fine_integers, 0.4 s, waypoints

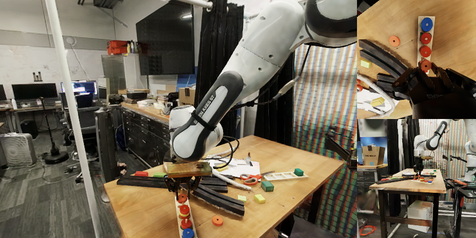R 527 54 63, 0 0 -100, 62 79 0, 36. Camera 130 459 508, 69 -68 -24, -70 -71 -2
52737,5449,6322,-10256,-29680,55,3579

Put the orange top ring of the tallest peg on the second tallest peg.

52735,5437,5886,-10203,-29683,88,21
